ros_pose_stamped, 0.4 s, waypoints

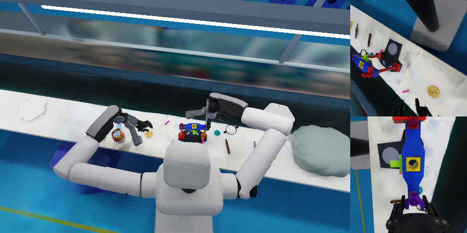R 407 -132 213, 1 0 -100, 100 -5 1, 41. L 364 233 244, 12 -48 -87, -37 79 -49, 27. Camera -113 34 1297, 47 3 -88, 2 -100 -2
right_pose: {position: {x: 0.4066, y: -0.1322, z: 0.2130}, orientation: {x: 0.724, y: 0.690, z: 0.000, w: 0.004}}
right_gripper: {position: 0.0409}
left_pose: {position: {x: 0.3638, y: 0.2327, z: 0.2439}, orientation: {x: -0.196, y: 0.946, z: -0.257, w: 0.009}}
left_gripper: {position: 0.0273}

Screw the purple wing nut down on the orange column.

right_pose: {position: {x: 0.4045, y: -0.1312, z: 0.2114}, orientation: {x: 0.774, y: 0.633, z: -0.004, w: -0.001}}
right_gripper: {position: 0.0000}
left_pose: {position: {x: 0.3641, y: 0.2318, z: 0.2447}, orientation: {x: -0.197, y: 0.946, z: -0.257, w: 0.009}}
left_gripper: {position: 0.0279}
